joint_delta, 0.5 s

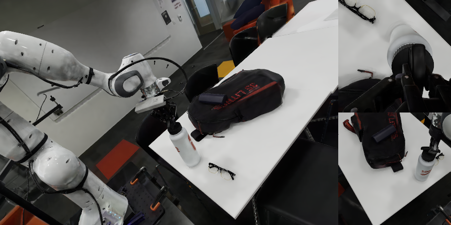R joints 13 -6 -15 -148 -3 141 -38, 431 -17 268, -3 1 -100, -60 80 3, 17. Camera 156 -692 681, 36 82 -44, 68 -56 -48

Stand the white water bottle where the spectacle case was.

R499487503478485528520483
